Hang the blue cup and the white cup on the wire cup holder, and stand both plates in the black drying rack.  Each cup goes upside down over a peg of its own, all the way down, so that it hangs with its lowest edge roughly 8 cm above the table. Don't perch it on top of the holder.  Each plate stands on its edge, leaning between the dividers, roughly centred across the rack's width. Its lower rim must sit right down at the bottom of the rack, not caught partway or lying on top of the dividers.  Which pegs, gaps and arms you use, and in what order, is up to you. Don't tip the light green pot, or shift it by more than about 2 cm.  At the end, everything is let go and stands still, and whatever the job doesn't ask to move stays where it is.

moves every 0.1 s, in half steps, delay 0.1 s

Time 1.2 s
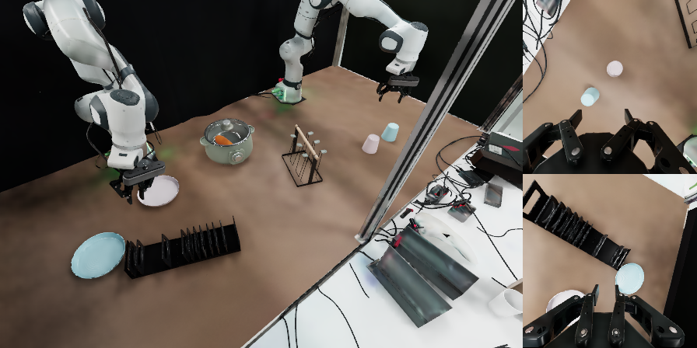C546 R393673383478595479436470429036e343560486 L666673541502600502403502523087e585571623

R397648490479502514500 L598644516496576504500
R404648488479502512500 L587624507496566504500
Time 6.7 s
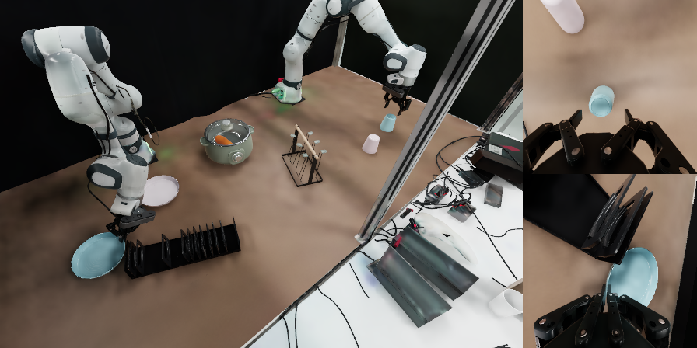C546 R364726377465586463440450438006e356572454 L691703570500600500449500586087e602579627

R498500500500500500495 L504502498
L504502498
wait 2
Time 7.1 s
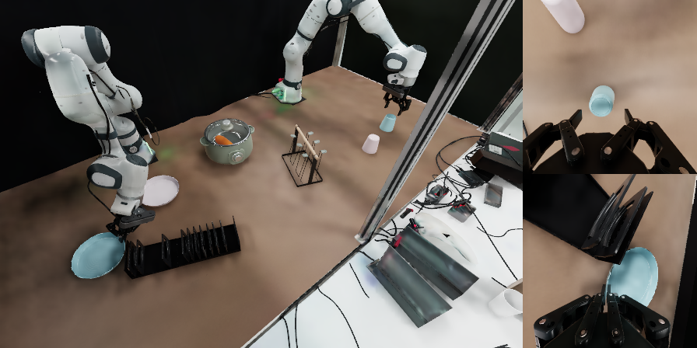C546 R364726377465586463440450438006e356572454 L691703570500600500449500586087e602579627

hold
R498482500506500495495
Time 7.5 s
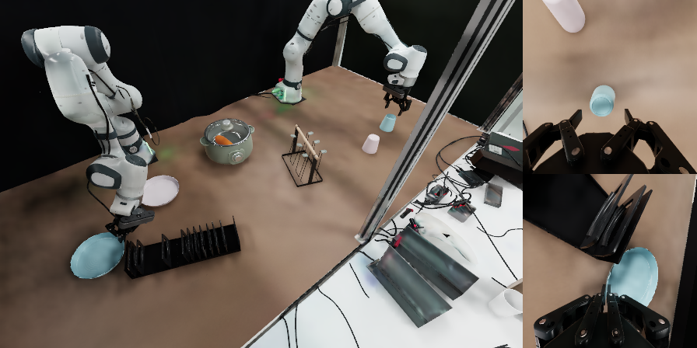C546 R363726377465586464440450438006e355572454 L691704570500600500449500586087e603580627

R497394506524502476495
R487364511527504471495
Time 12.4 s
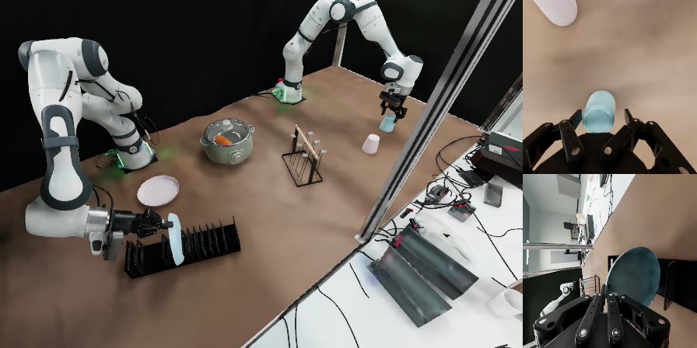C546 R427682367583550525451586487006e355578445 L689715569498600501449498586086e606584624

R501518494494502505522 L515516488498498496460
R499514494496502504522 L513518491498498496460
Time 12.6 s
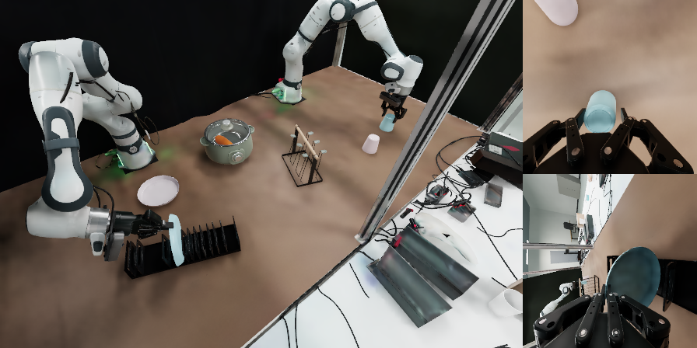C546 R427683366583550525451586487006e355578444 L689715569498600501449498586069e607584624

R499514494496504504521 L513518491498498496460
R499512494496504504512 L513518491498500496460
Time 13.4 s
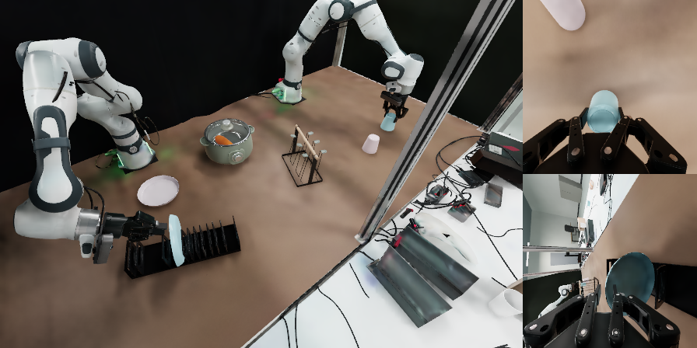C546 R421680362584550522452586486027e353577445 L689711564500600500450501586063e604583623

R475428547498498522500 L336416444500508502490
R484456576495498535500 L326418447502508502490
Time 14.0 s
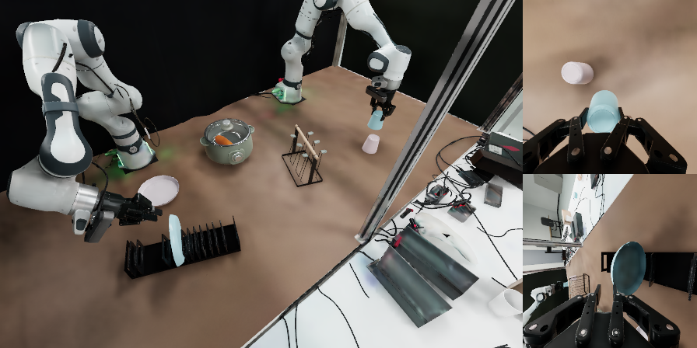C546 R418673370571567521436575481027e351569458 L660696546500600499455501589063e588572624

R469566674475504575507 L335428458502506502490
R463564671475504573500 L335430456500506502490
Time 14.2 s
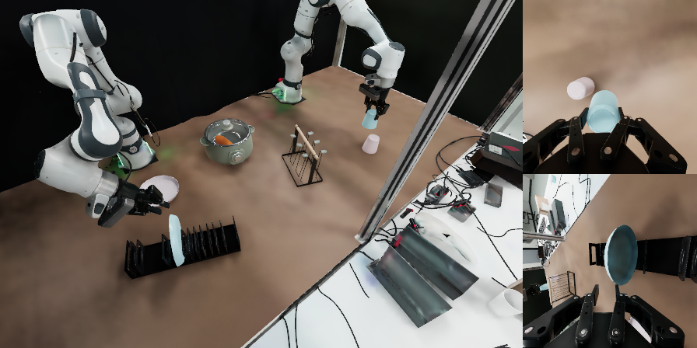C546 R418680384553583518421556477037e350564469 L646689540501600500458501591063e581568626

R462562665473504571500 L335434454500506502490
R460562659471502571500 L334438452500508504490
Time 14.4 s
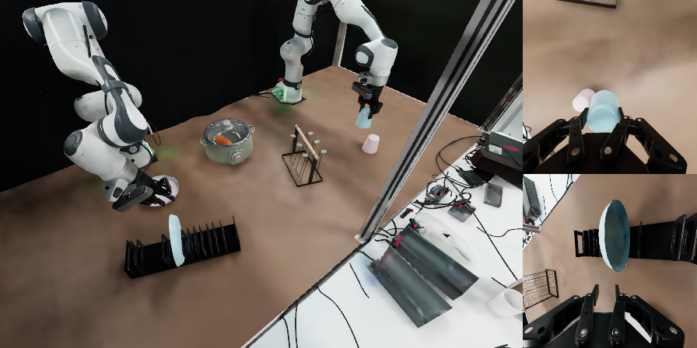C546 R417686396536592514411538474037e348562478 L634685534501600500460501592063e576566627

R461562651469502569500 L336442452500508504490
R464562646469502569500 L338448450500506504490
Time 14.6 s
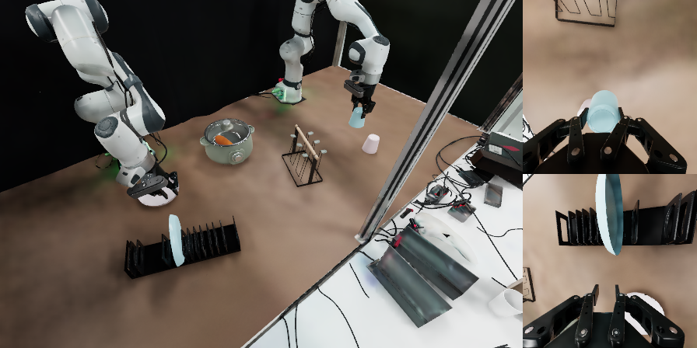C546 R415691408517598510406519472037e347561484 L623680529501600499462501593063e572565628

R468562642469502567500 L340452448502506504490
R470562638469502567500 L340454446502506504490
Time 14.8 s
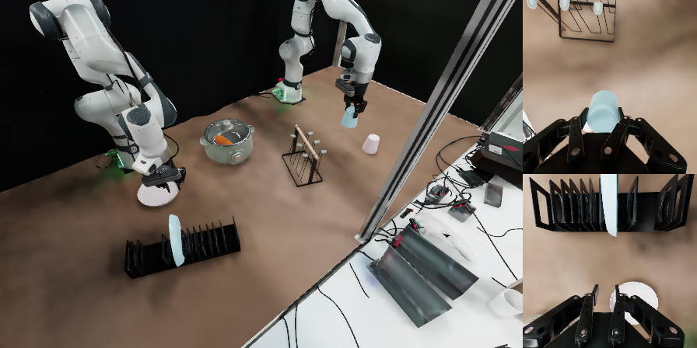C546 R413697420498600503404499471037e348561488 L611677524501600499465501593063e568564628

R469558630472502565500 L341456440502508504490
R472556617474502563500 L343458435502508504490
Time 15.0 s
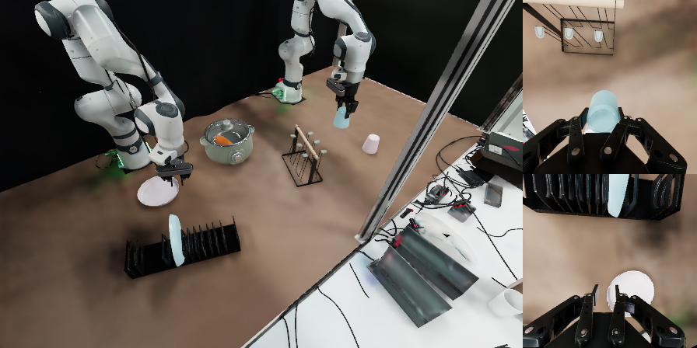C546 R412700428485599498405485471037e350561489 L602674520501600499466501594063e566564628

R477560591479502550500 L351462437502508504490
R487566566484502542500 L359468436502508502490
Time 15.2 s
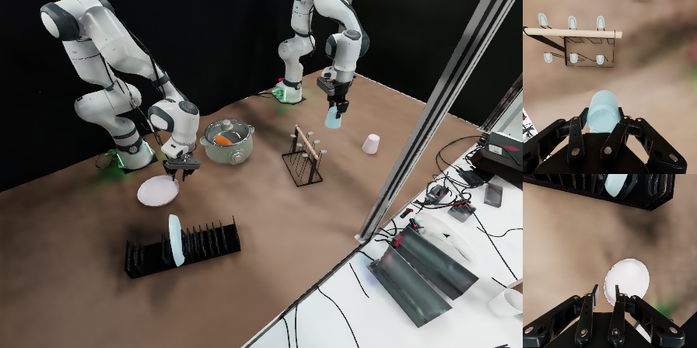C546 R410706441466593491411464473037e354561488 L586670514501600499468502595063e564564627

R493560531489502527500 L382478442504506502490
R499554508494502517500 L400484448504506502490
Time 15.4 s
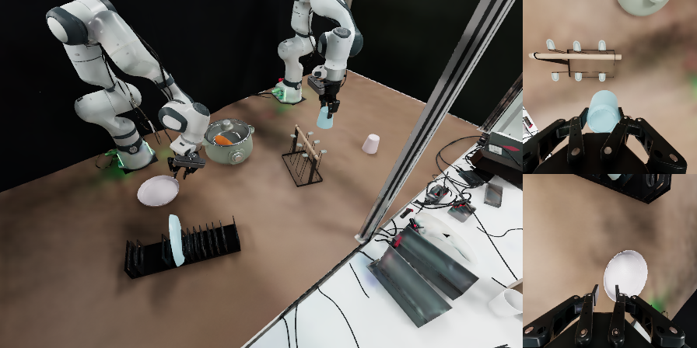C546 R409709446458590488414457474037e358562485 L578668510501600498470502595063e563564626

R499534494495500509500 L428490461504504504490
R499516490495500507500 L451494471504502504490
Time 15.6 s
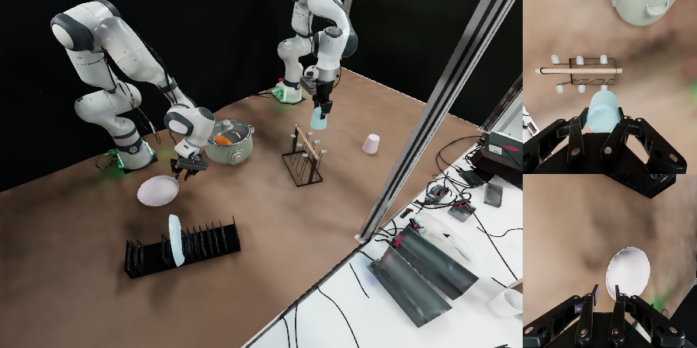C546 R408714449454588488416452475037e363565479 L567666506501600498472502596063e563565623

R497502486494500505500 L472498483
R496496484492500503500 L487498491
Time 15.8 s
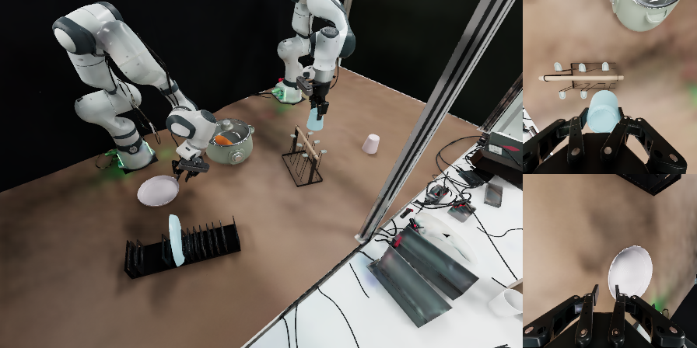C546 R409716449453588489416452475037e365565477 L564666503500600498472502596063e563566621

R494494484492498503500 L492498497
R492494485492498503500 L492498501
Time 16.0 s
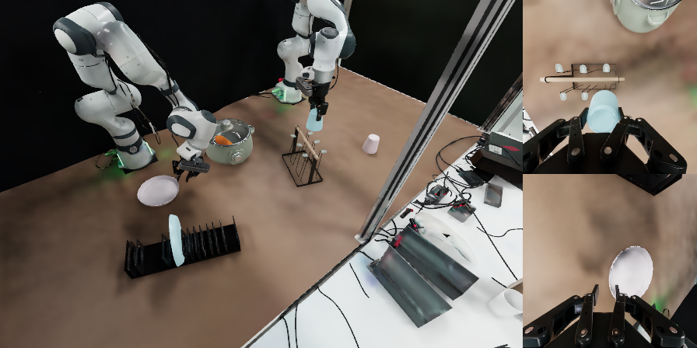C546 R409716449453588489416452475037e365566477 L564666503500600498472502596063e563566620

R493496489494498503500 L492498503
R495496494 L492498503
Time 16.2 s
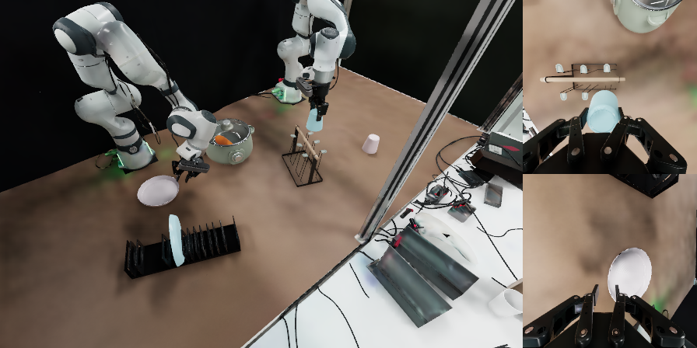C546 R409716448453587487417451475037e365566477 L564666502500600499472501596063e563567620

R498498498 L494498503
L496498500
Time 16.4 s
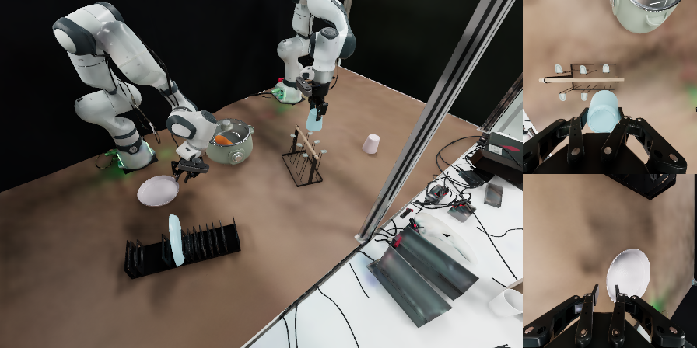C546 R408716447452587486417450476037e365566477 L563666503500600499472501596063e564567619

hold
hold
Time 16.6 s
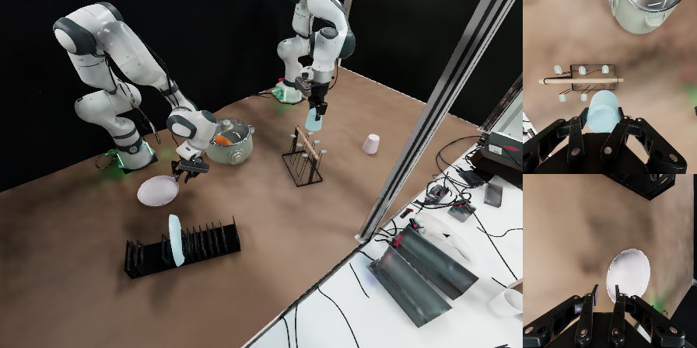C546 R408716447452587486417450476037e365566477 L563665503500600500472500596063e564567619

hold
hold
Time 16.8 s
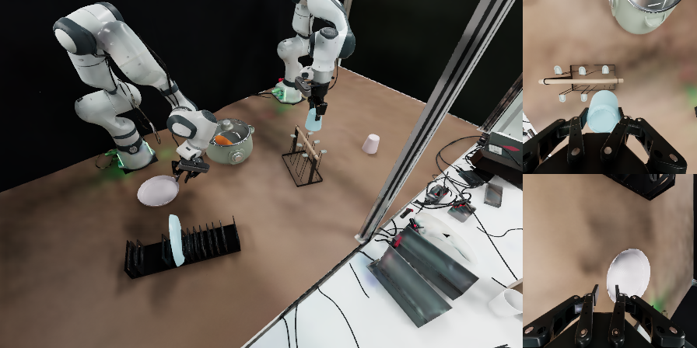C546 R408716448452587485417450476037e365566477 L562665503500600500472500596063e564567619

hold
hold
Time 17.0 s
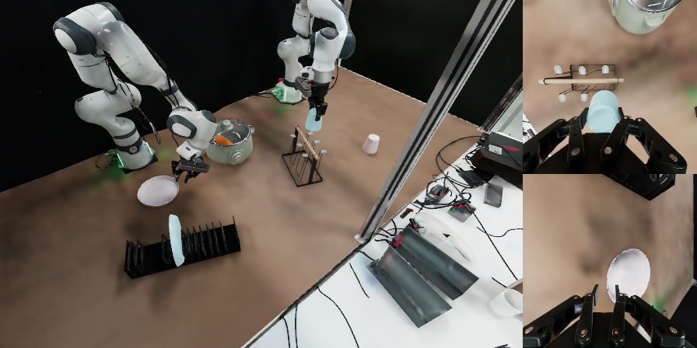C546 R408716448452587486417450476037e365566477 L563665503500600500472500596063e564567619

hold
hold
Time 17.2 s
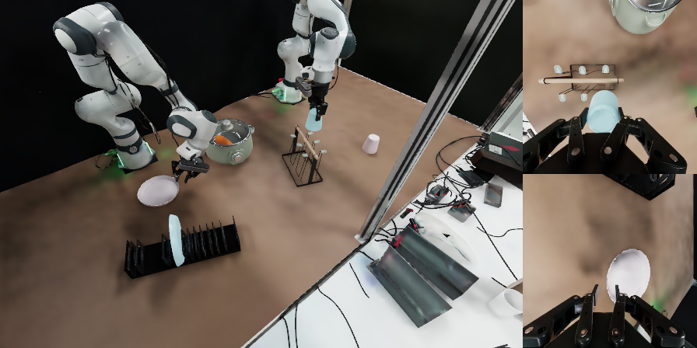C546 R408716448452587486417450476037e365566477 L563665503500600500472500596063e564567619

R494510501 L496520500
R490520499 L490540501
R484534500 L492572501
R480546502 L492598501
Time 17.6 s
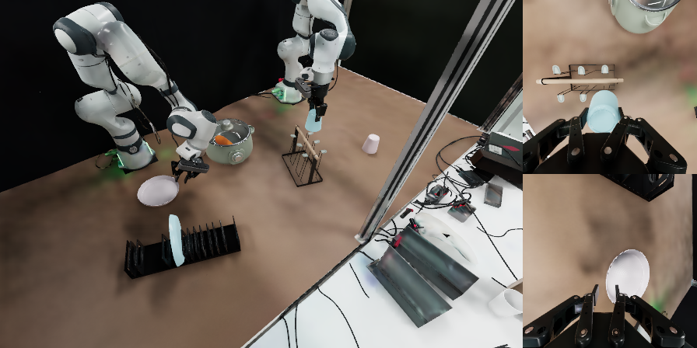C546 R408716447452586485417449476037e365566477 L562668503500600501472499596063e564567618

R480552504 L494614499
R484556506 L494618499
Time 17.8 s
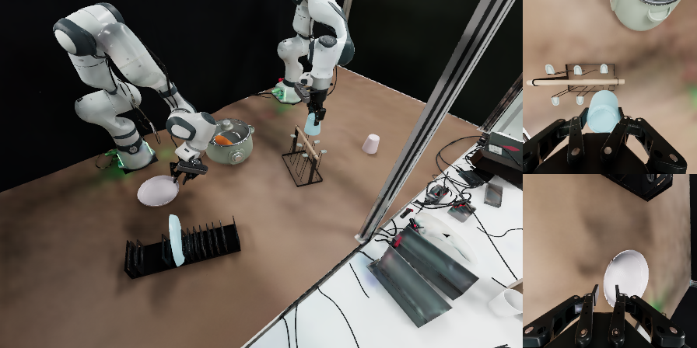C546 R406718446451585484418448476037e366566476 L562674503500600502472498596063e566569616

R489548507504502496500 L494608499
R493542507504502496500 L494594499
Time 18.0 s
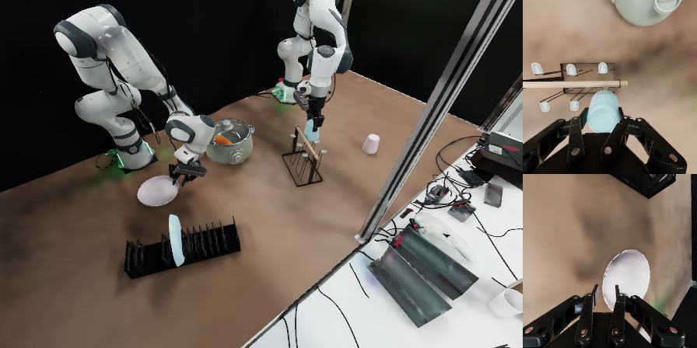C546 R404720446450585484418448476037e367567474 L562683503499600502473498596063e567570613

R497536508504502496483 L496570498
R499534508503502494483 L498550498
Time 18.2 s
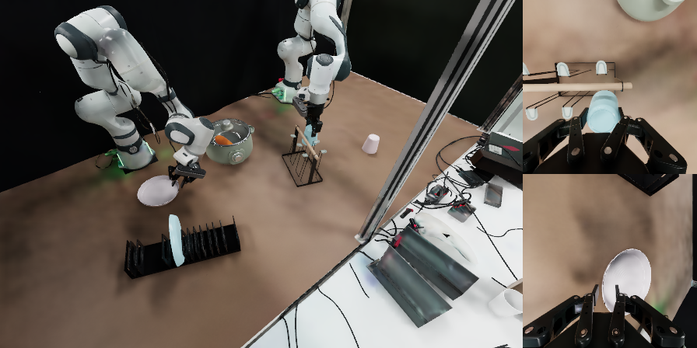C546 R403722445450585484418447476035e368568473 L561690503499600502473498596063e569572610

R501530508503500494486 L498532498
R503526510503500494500 L498522498496500496490
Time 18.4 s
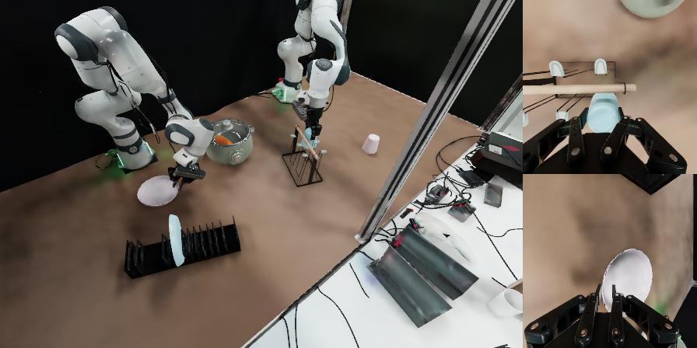C546 R402723445450585484418447477024e368568472 L561693503498600502473497596063e570573609

R503522510504500496493 L498516498496500496517
R505520512504502496493 L498512500496500496517
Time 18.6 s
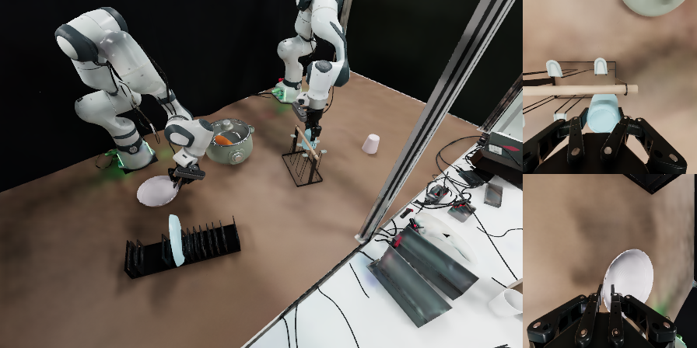C546 R402724445450585484418447476019e368568472 L561695503499600502473497596063e570574608

R505518510503502494494 L500510498494500499517
R505518510503502494500 L500508500494500499511
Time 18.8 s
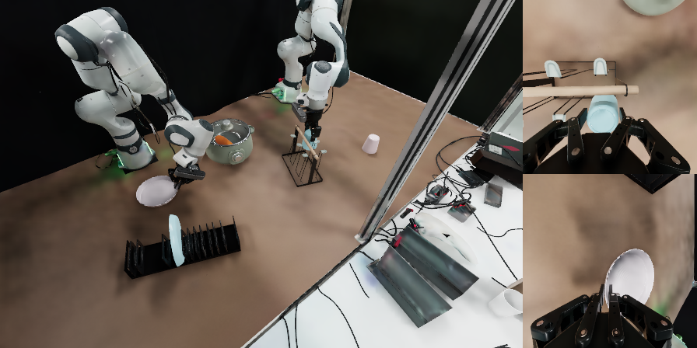C546 R402724445450585484418448476012e368568471 L561695503499600502473497596074e570574608

R503516510 L500488500
R501510506 L500466502
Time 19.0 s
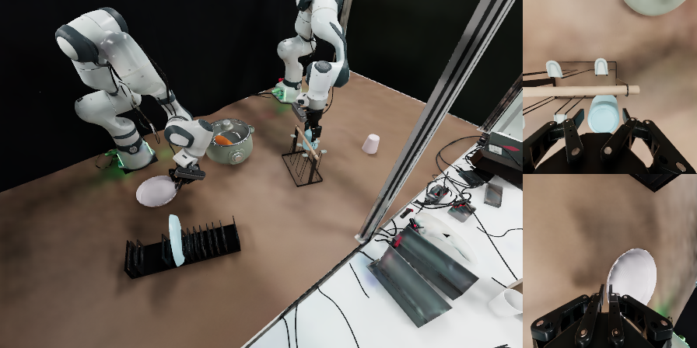C546 R403725446451586485418449476012e369568471 L561695502499600502473498596080e570574608

R500506502 L502434504
L503404506
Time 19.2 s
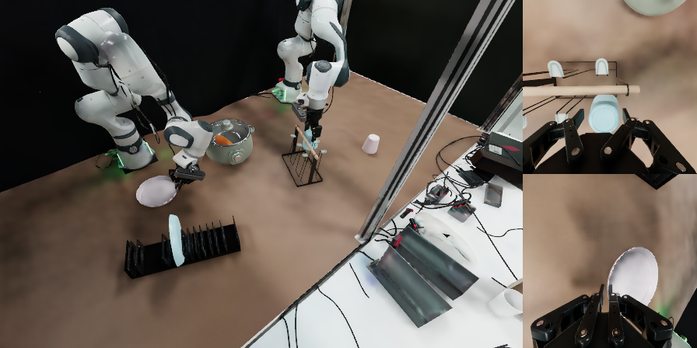C546 R403726446452586485417449476012e369569471 L561694502499600501473499596080e570574609

R502502502502500500488 L523402514498498500500
R502502502502500500488 L544410522498498502500
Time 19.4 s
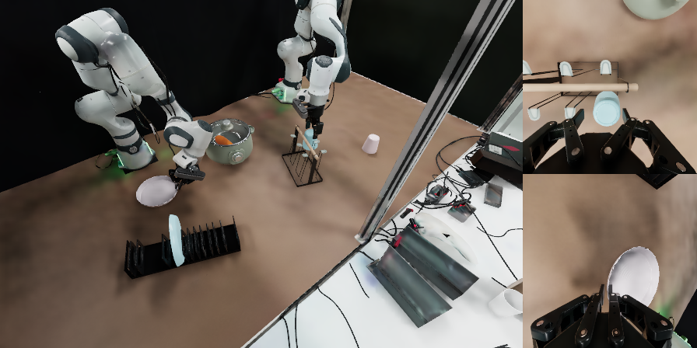C546 R402726446452586485417449476011e369569471 L562688501500600500471500596080e569572611

R504486502503500494491 L590450531498496504500
R504468502505500489494 L625488540499494508500
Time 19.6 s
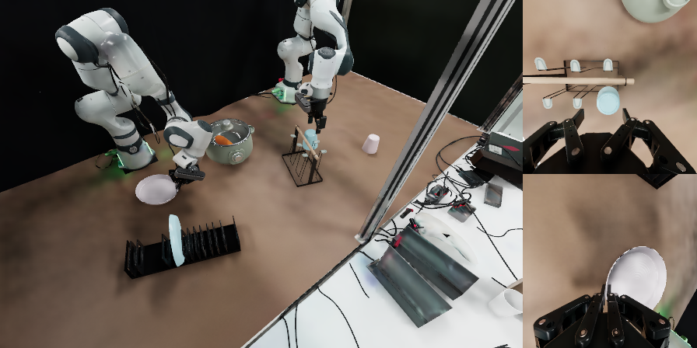C546 R402726446452586485417450476006e369569471 L566681501501600499470501595080e568570614

R505432493508500477494 L651518545499492508500
R507396485511498467494 L662534548499490510500
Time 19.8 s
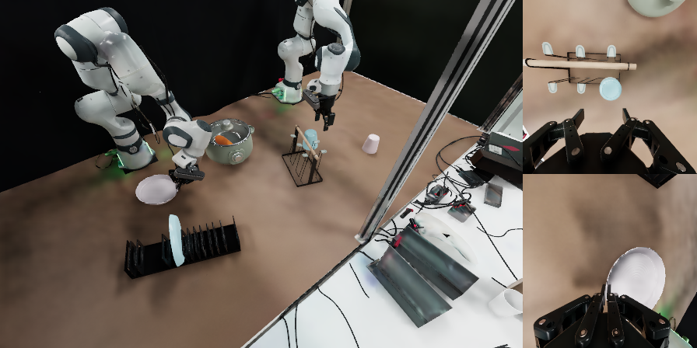C546 R403726446453587486416451476006e368568471 L572679502500600499468501595080e569569615

R499360454512496457494 L659540544497490510507
R491338427509496449494 L654542537493490511507
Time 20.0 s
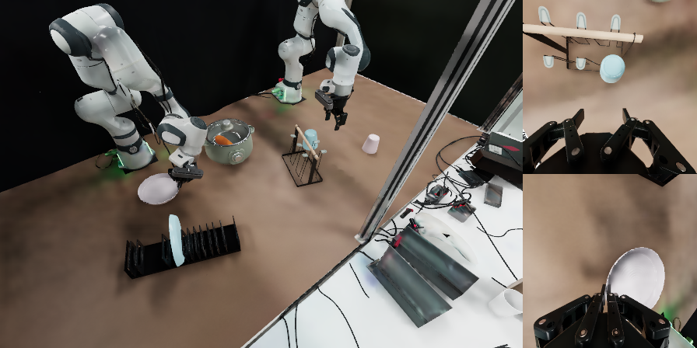C546 R406721445462592492411461475006e362565477 L590682507498600501464499593081e572570617

R482330405509496445494 L650548531491490509506
R482334397508496443494 L649554527491490509500
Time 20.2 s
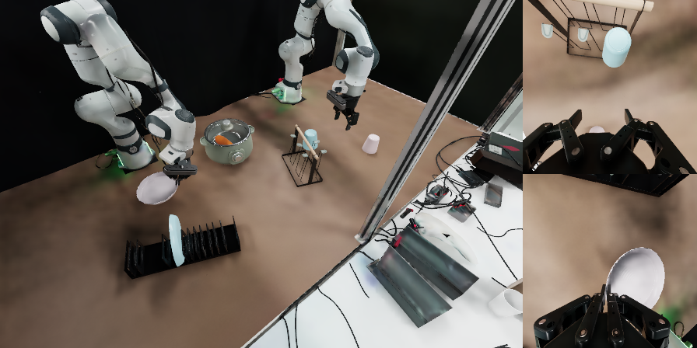C546 R407710439474596496407473475006e353561487 L603684510497600501460498592088e576570617

R486340401510494441494 L649558523491490509500
R493348406514494440494 L650560517491490509500
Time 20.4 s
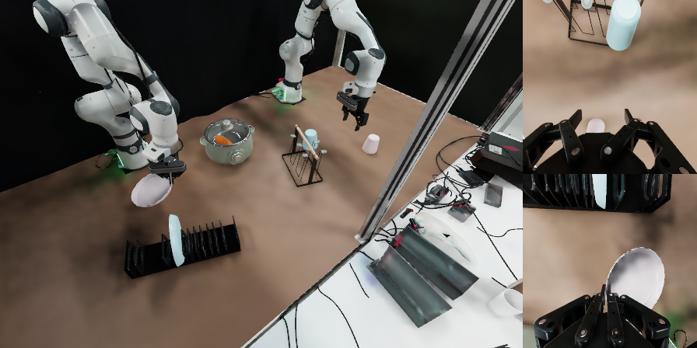C546 R406698429488599497404488475006e344560496 L615688514495600500457498590088e580572617

R499354412516494440494 L646562511491492509500
R507354413520492442494 L641564506491492509500
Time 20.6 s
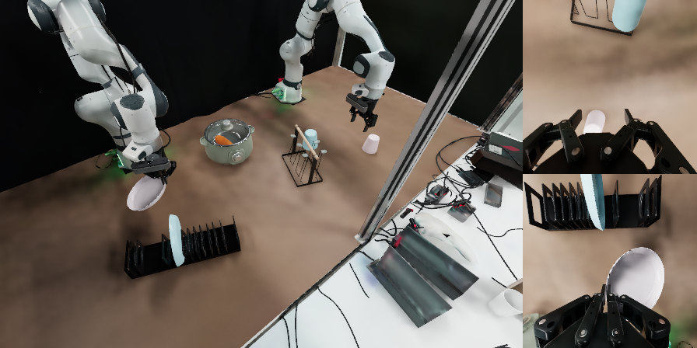C546 R404688420504600499403503475006e337560500 L627692517494600499454498589088e585574616

R517358406522490439494 L623558500491494509500
R524362399524490437494 L604552496491494507500
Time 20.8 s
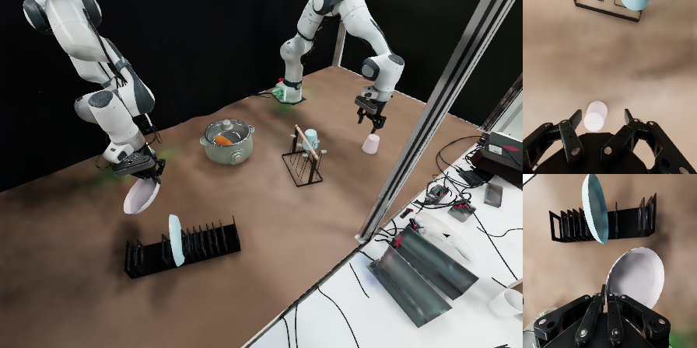C546 R403678411518598501405518476006e333561501 L638697519492600498451498587088e590578615

R529380389524488437494 L575538490490496505500
R532398378522488439494 L553528489490498503500
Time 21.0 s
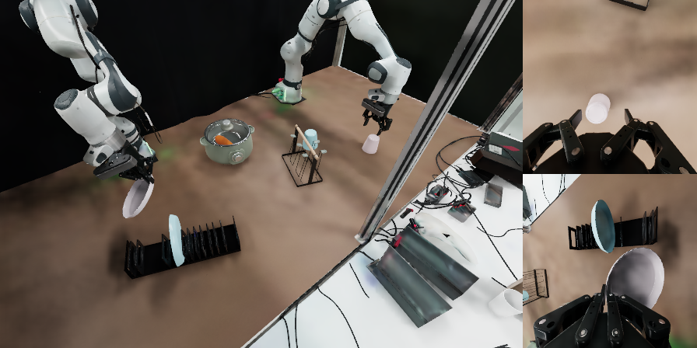C546 R402668403534594505409534478006e331561499 L646701521491600498449497586088e595581614

R534428382519488446494 L529514485492500503500
R537452390517488454494 L515506484492502501500
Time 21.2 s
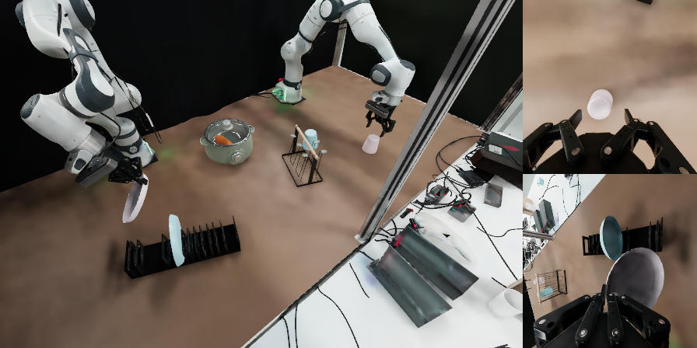C546 R402661394548587509415549480006e332561493 L649703521490599497448498585088e597583613

R539470408514486462495 L507500487494504501500
R541478424511486469494 L505498489494504501500
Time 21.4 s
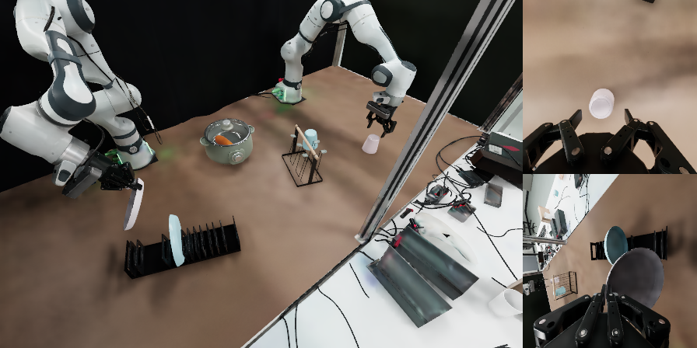C546 R401659387555583511419556481006e334560487 L650704520490599496447498585088e598584613

R542482415511486465494 L503498490494504501500
R541480403510488459495 L501500492494504501500
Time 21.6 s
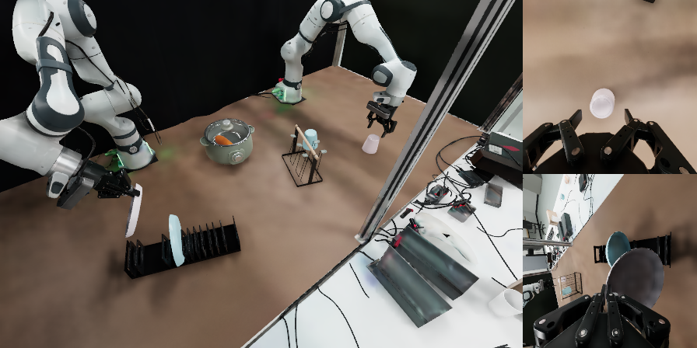C546 R402659379562577514425563483006e339561478 L651703520490599496448498585088e598584613

R534488398510488455495 L501502494
R528498397510488455495 L504502496
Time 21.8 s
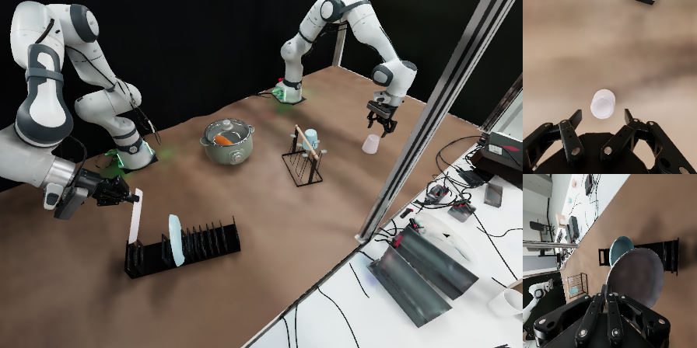C546 R404659375566573516429568484006e342563473 L651703519489599495448499586088e598584613

R528504421508488461495
R531506447505488467495
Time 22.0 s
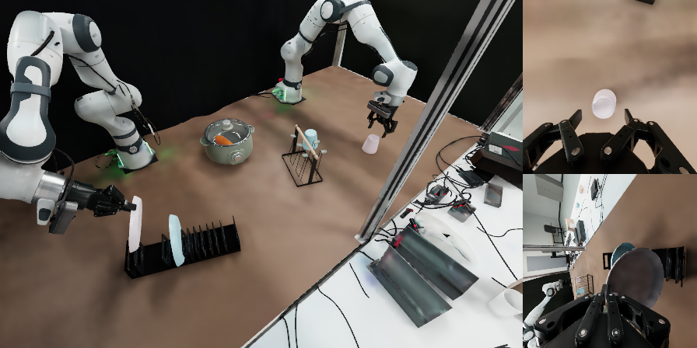C546 R403661366574564518437577487006e348567462 L651703519489599494449500586088e598584613

R533494471502488478495
R533476487498488482495
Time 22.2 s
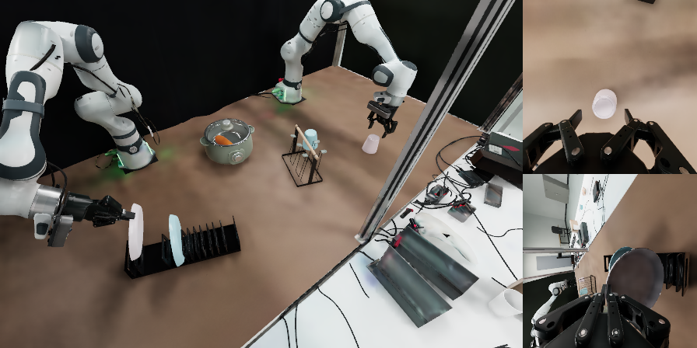C546 R403664363577561520440579488006e350570456 L651703519489599494449500586088e598584612

R534462497498490484495
R532454501496490484495
